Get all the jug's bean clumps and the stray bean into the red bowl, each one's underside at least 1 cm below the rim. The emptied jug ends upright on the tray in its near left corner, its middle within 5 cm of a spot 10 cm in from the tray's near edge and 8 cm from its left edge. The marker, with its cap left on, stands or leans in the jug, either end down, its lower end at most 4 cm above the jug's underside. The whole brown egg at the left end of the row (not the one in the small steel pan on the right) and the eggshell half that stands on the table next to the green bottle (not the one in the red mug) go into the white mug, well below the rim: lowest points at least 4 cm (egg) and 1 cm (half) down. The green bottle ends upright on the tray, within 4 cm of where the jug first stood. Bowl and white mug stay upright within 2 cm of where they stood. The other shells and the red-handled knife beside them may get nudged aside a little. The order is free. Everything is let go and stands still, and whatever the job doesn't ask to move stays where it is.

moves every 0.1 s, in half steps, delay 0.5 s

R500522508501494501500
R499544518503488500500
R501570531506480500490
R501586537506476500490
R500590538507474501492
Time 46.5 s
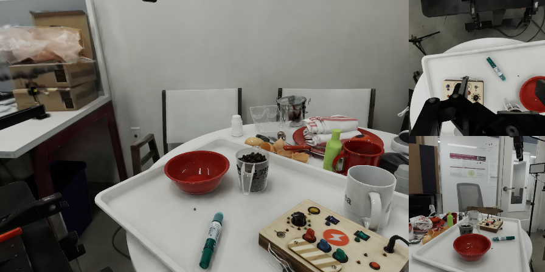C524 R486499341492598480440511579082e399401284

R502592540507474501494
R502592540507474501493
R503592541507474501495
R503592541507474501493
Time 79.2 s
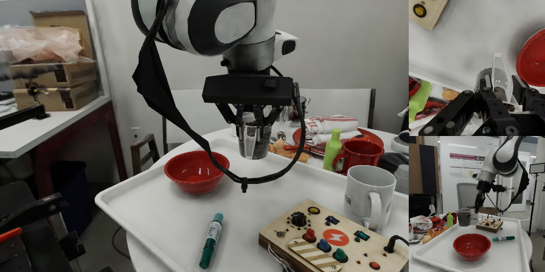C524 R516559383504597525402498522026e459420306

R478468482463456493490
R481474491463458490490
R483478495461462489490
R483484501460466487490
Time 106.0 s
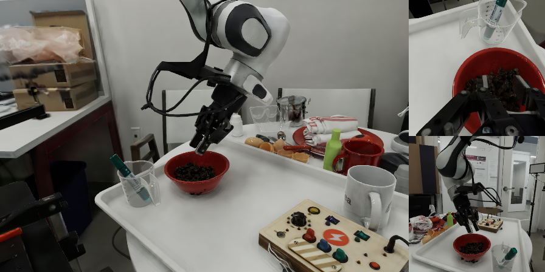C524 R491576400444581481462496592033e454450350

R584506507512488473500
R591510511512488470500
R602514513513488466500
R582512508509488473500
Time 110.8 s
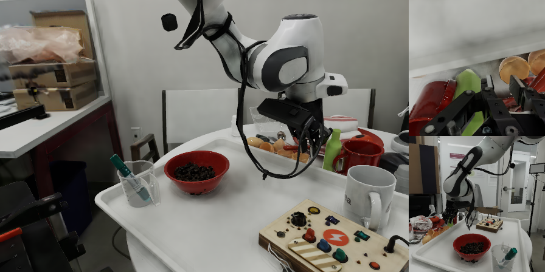C524 R562591416518597515448496585024e465472349

R497516503
R499522504
R499522504
R500522503
R500522503
R502522504
R502522504
R502518504
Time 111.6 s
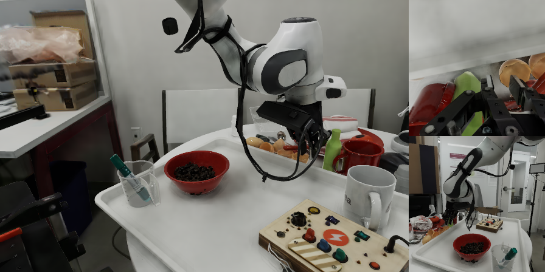C524 R561593416518597515447497585024e465473349

R501512501
R501506501
hold
hold
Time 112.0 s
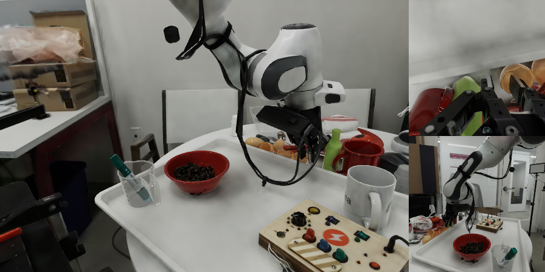C524 R561596416518597515447497585024e466476349

R499500504500504503476
R497502503500504503476
R497502500500502503479
R499502499499502501489
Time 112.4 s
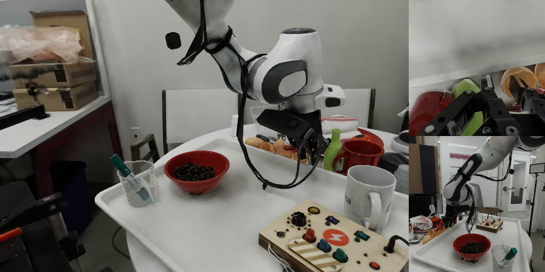C524 R562598416518597515447497585024e466478349

R497502497499502501494
R499502499499502501494
R499502499499500501494
hold
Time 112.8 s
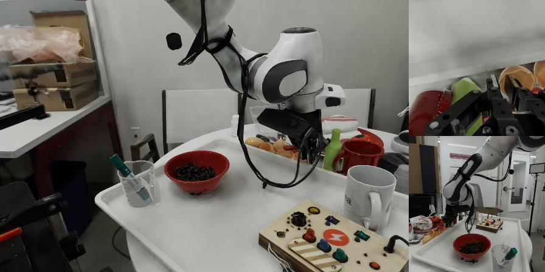C524 R562597417517597515447496585006e466478349

hold
hold
hold
hold
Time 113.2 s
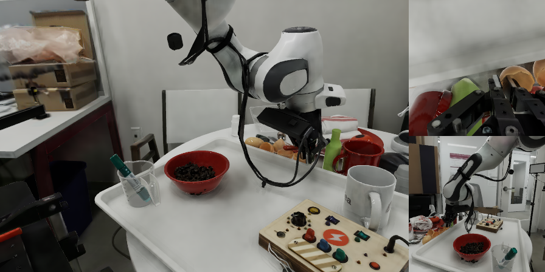C524 R561597417516598515448496585006e466478349

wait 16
R496476496
R494448495
R493402493497504503494
R490354493496508504494
R488318489495512509494
R483346492498512509494
R480346484496514510494
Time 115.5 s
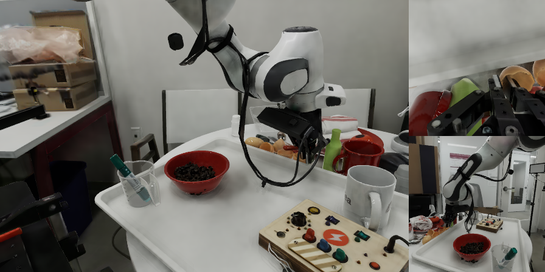C524 R562597416517598514448496585006e466476349

R486372444495516512494
R496382410493520513494
R504410392495520512494
R504434389498518511494
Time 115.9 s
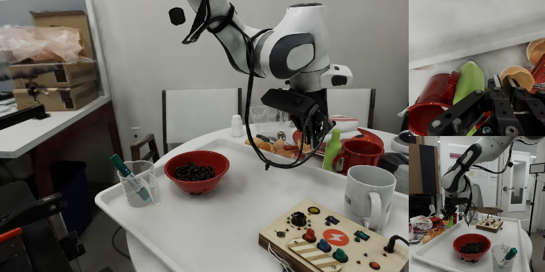C524 R564578416515598511451497587006e465467348

R502454395499514510494
R493466425500510508494
R493472431502508507494
R496474431502506507494
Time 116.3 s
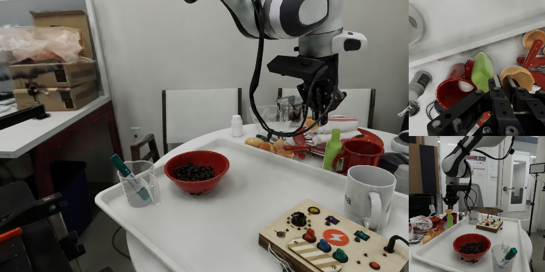C524 R567565404511599506458499591006e464457345

R500476421502506507494
R499474434503504506494
R502472431503504506494
R500474429502504507494
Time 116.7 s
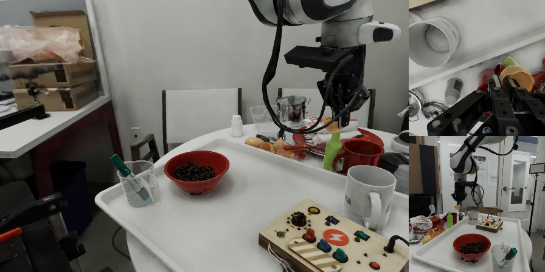C524 R570564392508600503464500593006e466452341

R503474423502504507494
R498474441503502506494
R499476445503502506494
R497476453504502504494
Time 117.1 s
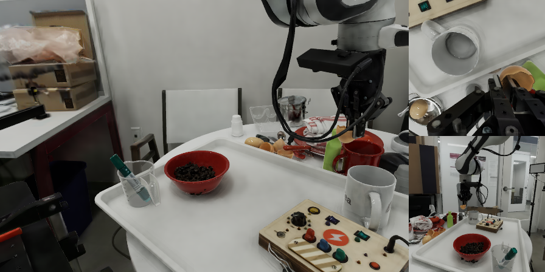C524 R573565378505600500469501595006e468451337

R497476459504502504494
R494476468504500504494
R491482481
R490488493
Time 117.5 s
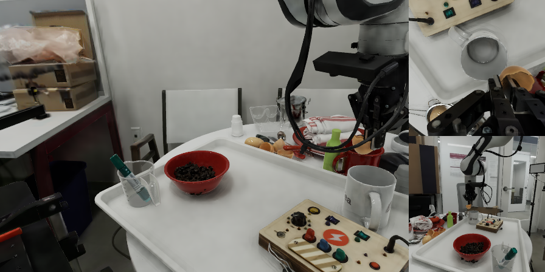C524 R575566367502600498472502596006e470451334

R489494500506498503495
R490498505
R493498507
R495494509506500500495
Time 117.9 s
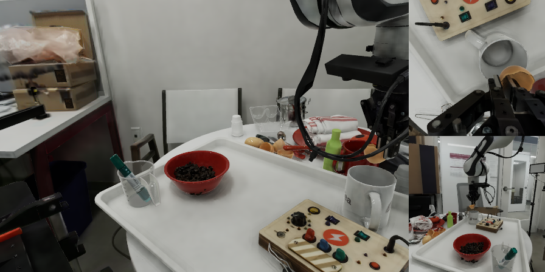C524 R577567361501600498473502596006e472451332

R495490512506498500495
R498484514507498498495
R498482514507498498495
R498488514507498498495
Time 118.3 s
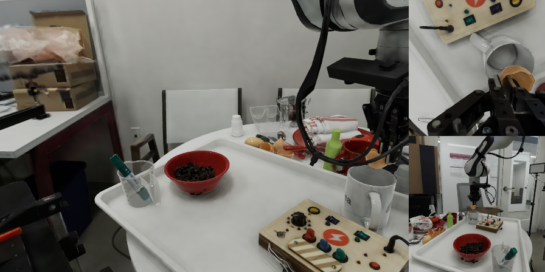C524 R576568360500600497474503596006e472451332

R498494514507498498495
R499498513507498498495
R500498511507500498495
R502496510507500498495
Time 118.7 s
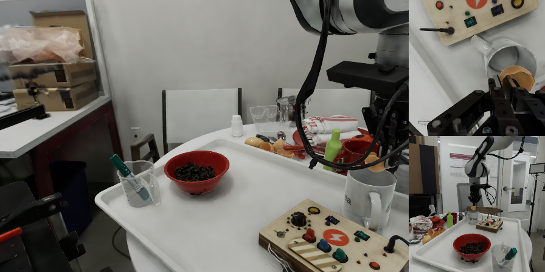C524 R575569360499600497474503596006e472451332

R502494510507500498495
R502494510506500497495
R503492511506498497495
R503492511506498497495
R502492510506498497495
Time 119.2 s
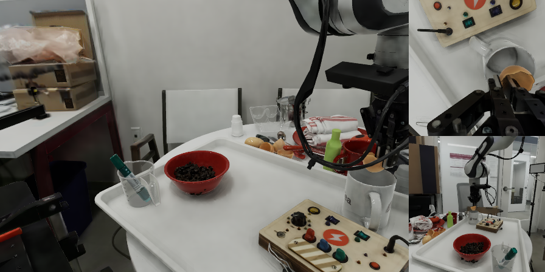C524 R575570360499600497474502596006e472451332

R502492507
R499492504
R496492502
R494492500
R494494500
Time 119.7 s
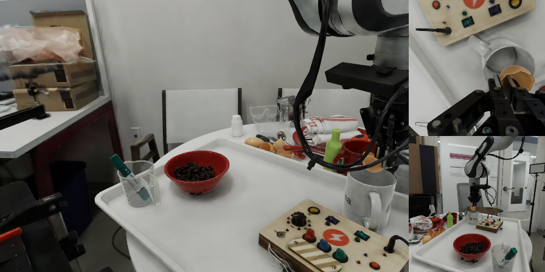C524 R575570361500600498473502596005e473452331

R494498500
R496500502
hold
hold
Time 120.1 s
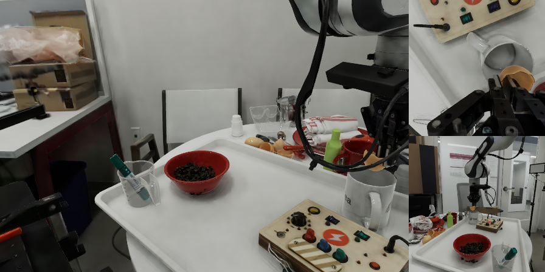C524 R576569361500600499473501596005e473451331

hold
hold
hold
R497512500
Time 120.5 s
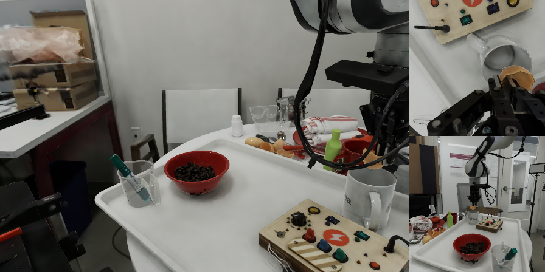C524 R575569361500600500473500596005e472450331

R494524500
R494540500
R496552502
R500560503
R504560504
R506558503
R510542501
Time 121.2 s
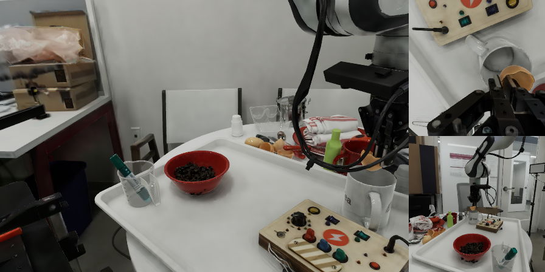C524 R574571361500600500473500596005e472451331

R513534501
R514530502
R514530505
R514532505
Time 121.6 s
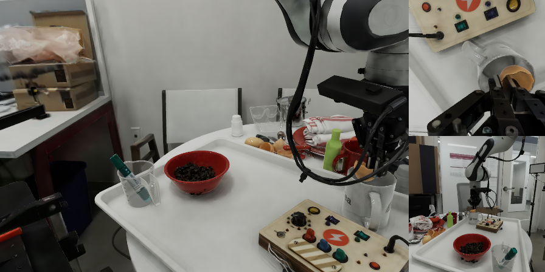C524 R572577362500600500473500596005e473453332

R514534505
R514534505
R517530505
R517524505
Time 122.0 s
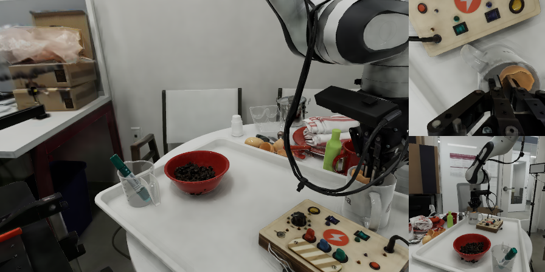C524 R572580361500600500473500596005e474455332

R519518506
R519516506501500499514
R517514505501502499508
R519514504500500500507
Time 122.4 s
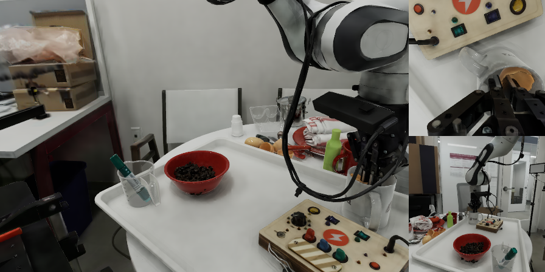C524 R571583361499600500473500596005e474456332

R516514504500500500505
R511510502
R506506503
hold
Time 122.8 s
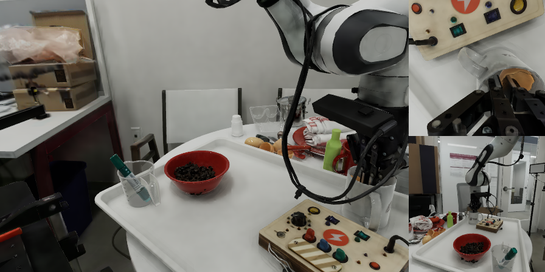C524 R571584362500600500473500596008e474457332

R496496502
R494494500
R493494499
R494496497
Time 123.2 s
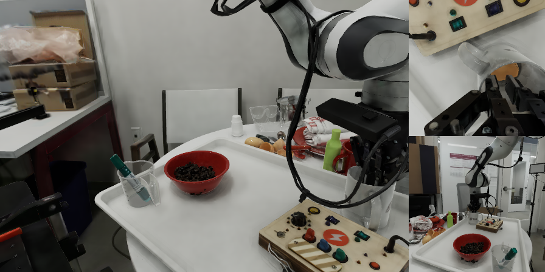C524 R574586362501600500473500596013e475459332

R494496497
R496496496
R497496497
R497496497
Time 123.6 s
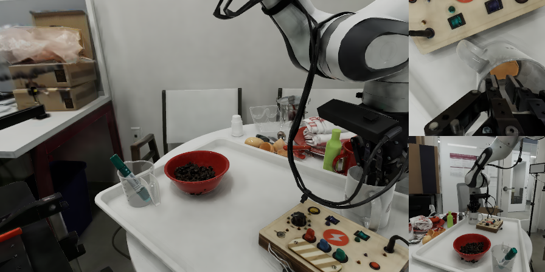C524 R574586362500600500473500596013e476460332

R497496497
R496496499
R496496499
R496496499
R496496499
R496498499
R496500499
R496500499
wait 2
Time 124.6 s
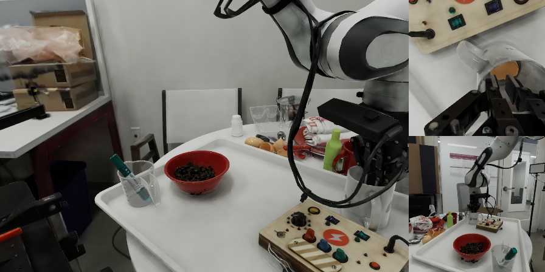C524 R574586362500600500473500596013e476460332

hold
hold
hold
R501474501
